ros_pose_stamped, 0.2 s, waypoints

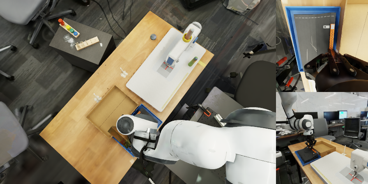R 479 272 67, 0 0 -100, 100 -1 0, 12. Camera 454 226 1007, 12 -14 -98, -76 -65 0
pose: {position: {x: 0.4790, y: 0.2724, z: 0.0670}, orientation: {x: 0.710, y: 0.704, z: -0.001, w: 0.001}}
gripper: {position: 0.0120}

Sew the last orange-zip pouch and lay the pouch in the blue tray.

pose: {position: {x: 0.4767, y: 0.2736, z: 0.0681}, orientation: {x: 0.710, y: 0.704, z: 0.000, w: 0.000}}
gripper: {position: 0.0000}
